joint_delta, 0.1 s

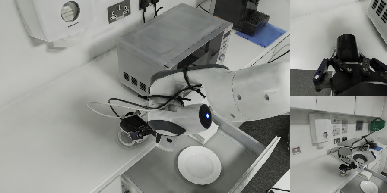R joints 49 17 -24 -118 153 181 53, 597 215 41, 67 22 -71, 11 -97 -19, 80. Camera 93 579 848, 55 -44 -71, -62 -78 0

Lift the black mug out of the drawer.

R488502512492487480514460
